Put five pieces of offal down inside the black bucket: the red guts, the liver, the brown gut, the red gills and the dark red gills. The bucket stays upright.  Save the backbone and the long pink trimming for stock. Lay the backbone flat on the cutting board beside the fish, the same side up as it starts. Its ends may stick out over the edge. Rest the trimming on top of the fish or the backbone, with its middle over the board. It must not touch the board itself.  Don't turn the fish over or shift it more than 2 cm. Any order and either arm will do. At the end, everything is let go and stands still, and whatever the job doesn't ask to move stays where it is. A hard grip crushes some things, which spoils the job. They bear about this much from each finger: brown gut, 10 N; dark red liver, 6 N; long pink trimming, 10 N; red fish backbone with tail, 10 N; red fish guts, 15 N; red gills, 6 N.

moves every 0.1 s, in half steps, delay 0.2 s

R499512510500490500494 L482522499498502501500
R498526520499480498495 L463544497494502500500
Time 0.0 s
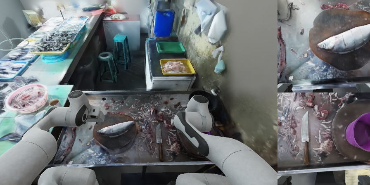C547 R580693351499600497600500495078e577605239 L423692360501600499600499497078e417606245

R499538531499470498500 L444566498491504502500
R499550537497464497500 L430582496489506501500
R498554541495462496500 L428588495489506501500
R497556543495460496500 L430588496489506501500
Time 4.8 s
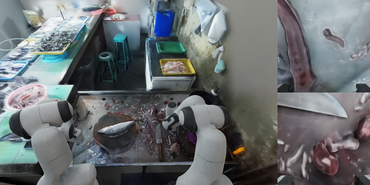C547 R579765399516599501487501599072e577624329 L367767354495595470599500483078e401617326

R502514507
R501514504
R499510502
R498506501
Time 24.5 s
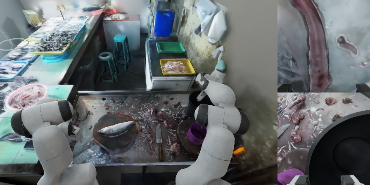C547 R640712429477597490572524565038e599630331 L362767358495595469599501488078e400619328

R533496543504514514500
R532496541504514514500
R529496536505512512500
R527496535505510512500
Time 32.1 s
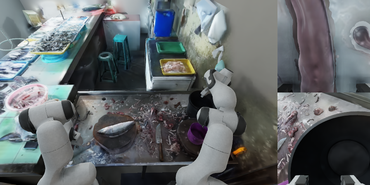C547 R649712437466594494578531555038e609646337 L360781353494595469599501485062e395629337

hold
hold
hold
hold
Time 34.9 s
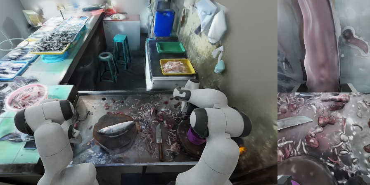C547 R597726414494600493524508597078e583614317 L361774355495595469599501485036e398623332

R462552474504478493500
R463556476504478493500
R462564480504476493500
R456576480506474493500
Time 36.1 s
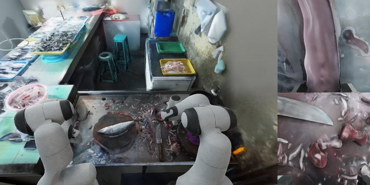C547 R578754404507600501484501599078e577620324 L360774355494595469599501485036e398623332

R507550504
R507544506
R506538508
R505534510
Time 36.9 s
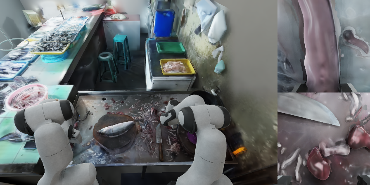C547 R577763403507600501482500598078e576624329 L360774355494595469599501485036e398623332

R506522514501506496500
R506516514501506496500
R506514516501506498500
R504512516501506498500
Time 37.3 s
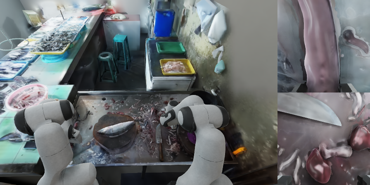C547 R577765403508600501481500598078e576626330 L360774355494595469599501485036e398623332

R506512514501506498500
R505512512501506498500
R504510507
R501506504
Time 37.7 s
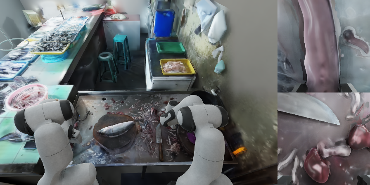C547 R577766404508600502483500599078e576626331 L360774355494595469599501485036e398623332

hold
hold
hold
R501496498
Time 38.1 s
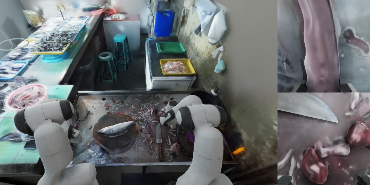C547 R577767405509600501484500599078e575628332 L360774355494595469599501485036e398623332

R501496498
R501496498
R501496498
R501496498
R501496498
R501496498
R501496498
R501496498
R501496498
R501496498
R501498498
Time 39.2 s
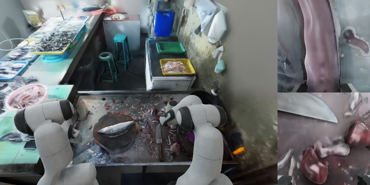C547 R577767405509600502484500599078e575628332 L360774355494595469599501485036e398623332

hold
R501498496
R501500496
R501500496 L504472501
R499500496 L507442504
R499500496 L507440504
R499500496 L518420510502488501500
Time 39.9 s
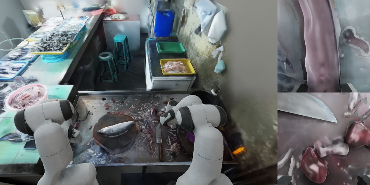C547 R578766405509600502484500599078e575627332 L360773355495595468599501485036e398622330

L530410511502476501500
L534422506502476501500
L550422509502468499500
L563422513502458499500
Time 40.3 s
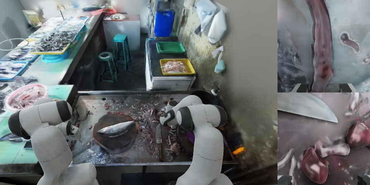C547 R578767404509600501484500599078e575627332 L361762358496594467600502492036e400616324

L558438507503464497500
L565436513503462497500
L571434515503456497500
L560448510503464497500
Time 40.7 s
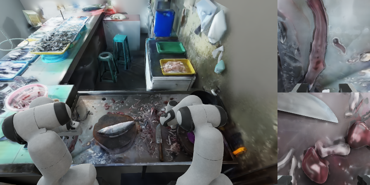C547 R578766404509600502484500599078e575627332 L366753361501594467600503509036e404611318

L568448518505460497500
L575448522505454497500
L589450531503448497500
L597454538503446497500
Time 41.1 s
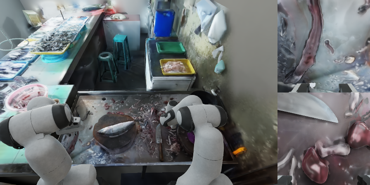C547 R578766404509600502484500599078e575627332 L373746364507595468596503529036e407608312

L600464543503444497500
L601472545503444497500
L576482533503460497500
L576490533503460497500
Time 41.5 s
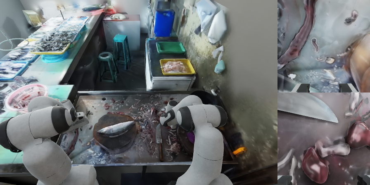C547 R578766404509600502484500599078e575627332 L386740370515595472584503554036e410606309

L579494536501456496500
L566496530503462497500
L575496537503462497500
L579498543503458497500
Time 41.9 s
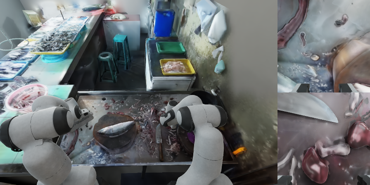C547 R578766404509600502484500599078e575627332 L396739375520595475572503569036e412605309

L566500539503464497500
L571504542504460499500
L575506548504456499500
L563510540504462499500
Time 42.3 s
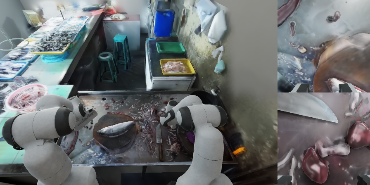C547 R578766404509600502484500599078e575627332 L405738380525594479559503581036e414606309

L569510542504462499500
L574510547504456501500
L561510539502464501500
L568510544502460501500
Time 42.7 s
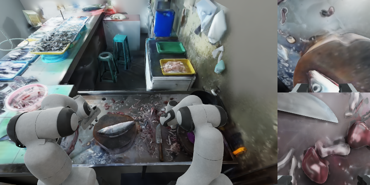C547 R578766404509600502484500599078e575627332 L415738386528595485542502591036e416606311

L574510547502456499500
L561512541504462499500
L566512543504460499500
L572514547504456501500
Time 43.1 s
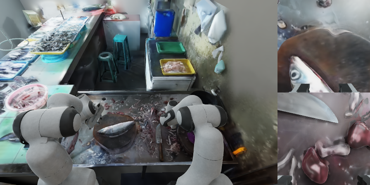C547 R577766404509600502484500599078e575627332 L425738391531595490524503597036e419607312

L559512541504462501500
L566518543502460501500
L572522547502456499500
L557522538502462499500
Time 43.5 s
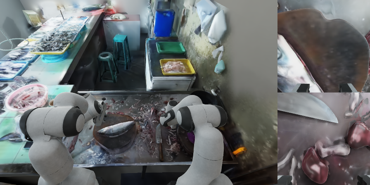C547 R577766404509600502484500599078e575627332 L434738397531595496506502600036e422608315

R504516501 L561534541504458501500
R508532500 L562542544504452501500
R510540501 L554560537504460501500
R510544503 L541570529502472501500
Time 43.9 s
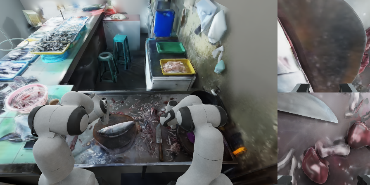C547 R577767404509600501484500599078e575628332 L443740402532595503486502599036e425611319

R510542509 L525574522502482501500
R508536515 L513566519502486501500
R507532517 L507556517504490501500
R507526519 L506540514504492501500
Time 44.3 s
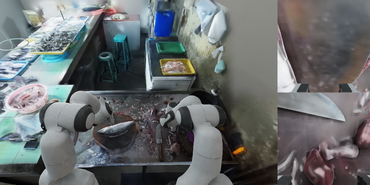C547 R578771402509600499484502599078e576629334 L449749405532595505476503597036e428615325

R507528519 L503530511504496501500
R507530519 L500526508506496502500
R507534519 L498524508506498502500
R505536518 L496524505506498502500
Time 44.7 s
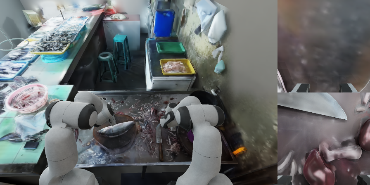C547 R578773402509600499484502599078e576631335 L450754406531595505474504596036e429618329

R505538518 L497524503
R505534518 L494520505
R507530519 L494518505
R507524519 L494514505
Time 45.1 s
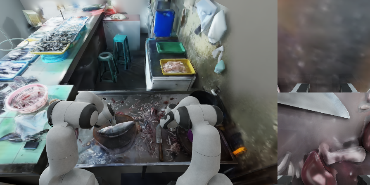C547 R578776402508600499484502599078e576633336 L450756406531595505473504596036e429619331

R507520519 L494512505
R507516519 L495510503
R507516519 L495510503
R506514514 L496508501
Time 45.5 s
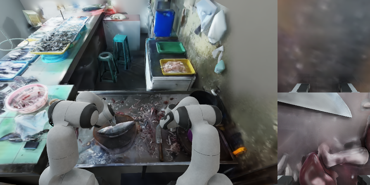C547 R578777403508600500483502599078e576634337 L450756406531595506473503596036e430620332

R505512510 L498506501
R503506505
hold
hold
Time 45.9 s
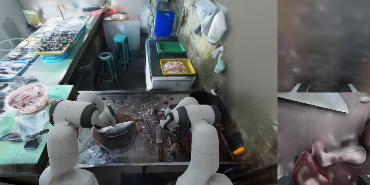C547 R579779404508600501483500599078e576636338 L449758406531595508473501596036e430621332

R498496499
R499496498
R499496498
R499496498
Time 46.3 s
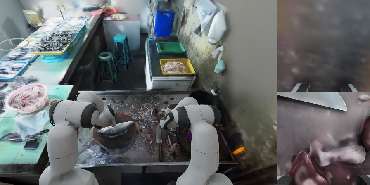C547 R579779405508600502484500599078e576637339 L450758407531595508473501596036e430621332

R499496498
R499496498
R499496498
R499496498
R499496498
R501496498
R501496498
R501496498
R501496498
R501498496
R501498496
R499500496
R499500496
R499500496
R501502496
hold
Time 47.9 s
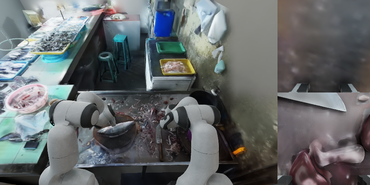C547 R579779405509600502484500599078e576636339 L450758407531595508473501596036e430621332

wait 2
R501514502
R501516502
R501520502
R501522502
R501526502
R501528504
R502530509
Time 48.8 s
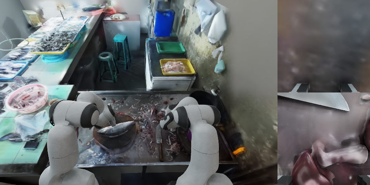C547 R579780404509600501484500599078e576637339 L450758407531595508473501596036e430621332

R502530515
R503530524
R505530533
R506530537
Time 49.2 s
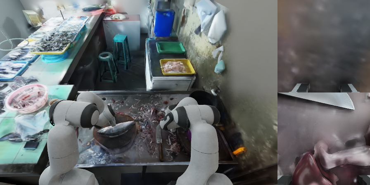C547 R579781403509600500484501599078e576637339 L450758407531595508473501596036e430621332

R506528537
R506528537
R506528537
R505526533
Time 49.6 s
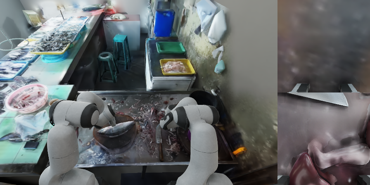C547 R580782406509600502484500599078e576639340 L450758407531595508473501596036e430621332

R505526526
R504526520
R503526518
R504526516
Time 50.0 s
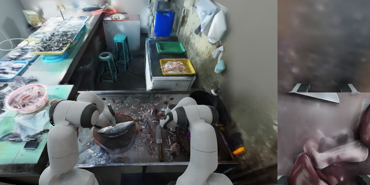C547 R580782408509600502484499599078e576640341 L450758407531595508473501596036e430621332

R500500500500500500500
hold
hold
hold
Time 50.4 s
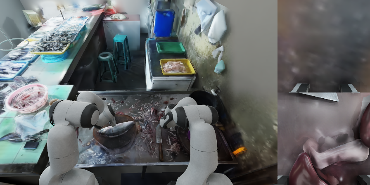C547 R580782408509600502484500599078e576640341 L450757407531595508473501596036e430621332

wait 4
R500490500 L495470496
R500480500 L492442493
R500480500 L492442493
R501468498 L474434482499512502540
R499458496 L459434469499524504540
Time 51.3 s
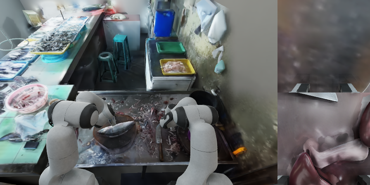C547 R580781409509600502484499599078e576639340 L450753407532594508472501596036e429618329

R502448486499502498495 L441446459499536504527
R503440476497506497495 L432458455501546504506
R507428462496510493500 L423472450501554502500
R509418455497512491500 L417484448501558502500
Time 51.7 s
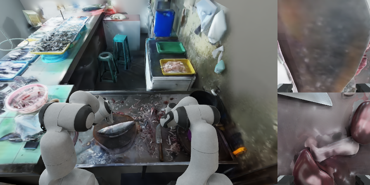C547 R580777409510599504485498599070e576636338 L445744404532595503485502599078e426613323

R506434460496510493500 L415490449502558501500
R501454469497506495500 L413492449504560501500
R498474479 L415492449504560501500
R501488484 L417492450504560501500
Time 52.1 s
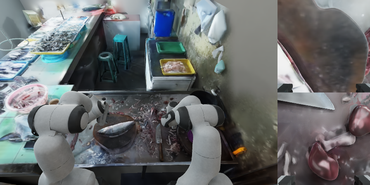C547 R581768405512599503490498600070e575629333 L433742398532595495512502599078e422610319

R502494488 L417490450502560501500
R500494492 L416490452502560501500
R500492494 L416490452504560501500
R499492498 L416490452504560501500
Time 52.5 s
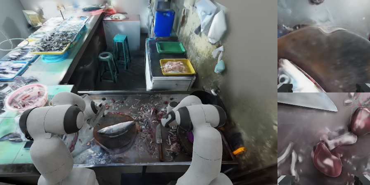C547 R582767404513599503491499600070e574627332 L422741391530595486539501592078e418608316

R498494499 L416490452504560501500
L419490451502560501500
L418490452502560501500
L418490452502560501500
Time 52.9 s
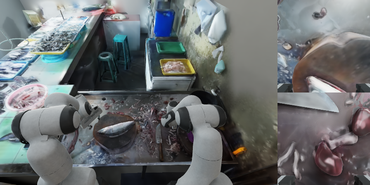C547 R581766403514599502491499600070e574627331 L410740385524595479563501578078e415607313

L416492452502560501500
L416492452502560499500
L416490452502560499500
L418490452502560499500
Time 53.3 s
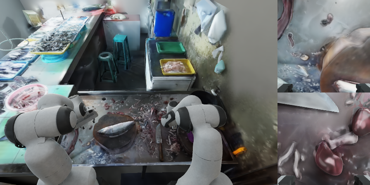C547 R581766403514599502491500600070e574627331 L398739379518595473582501557078e413606311

L418490452502560499500
L420490453502560499500
L420490453502560499500
L420490453502560499500
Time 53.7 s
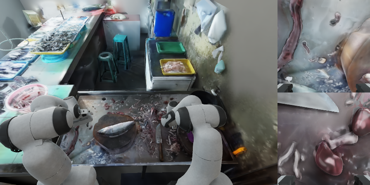C547 R581766403514599502491500600070e574627331 L386737372510595470595500532078e411605308

L426498455502560499500
L432506456504560499500
L454508472504544501500
L470522476504530501500
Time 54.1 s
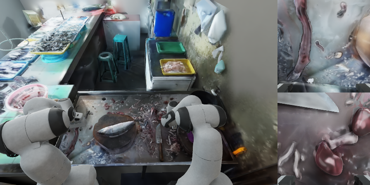C547 R581766403514599502491500600070e574627331 L375736366502595468600500506078e409604305

L479530481504520501500
L480536484506516500500
L479538485504512501500
L479536487504512501500
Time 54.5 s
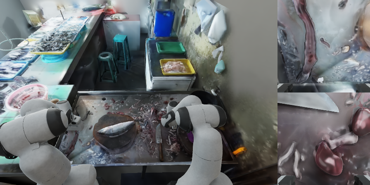C547 R581766403514599502491500600070e574627331 L373739362499595468600499496078e408604305

L480534490502510501500
L480532492504510501500
L479530494504510501500
L479530494504510501500
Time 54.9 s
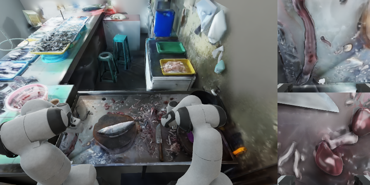C547 R581766403514599502491500600070e574627331 L371742360499595469600499494078e407605306

L481526494502510501500
L482522497501508502500
L485518500501508502500
L485514502503508503500
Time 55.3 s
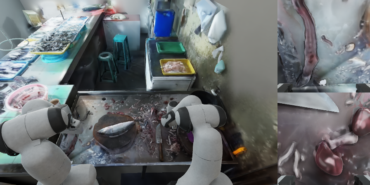C547 R581766403514599502491500600070e574627331 L371744359499595469600499494078e407605307

L487512502504508501500
L487512502504508501500
L490512499502506501500
L492510500
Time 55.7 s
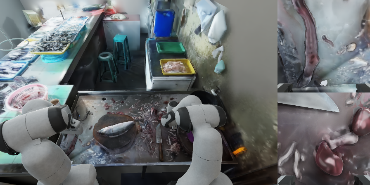C547 R581766403514599502491500600070e574627331 L370745360498595470600500492078e407606308

L496506499
hold
hold
hold
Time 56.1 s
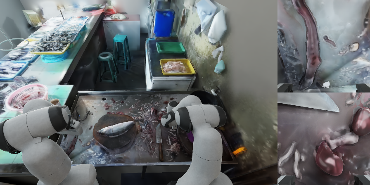C547 R581766403514599502491500600070e574627331 L369746359497595470599500490078e406606309

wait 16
R502506501
R501512502499498504500
R503516505
R504520507500496506500
R505522510500496506500
R503522509500496506500
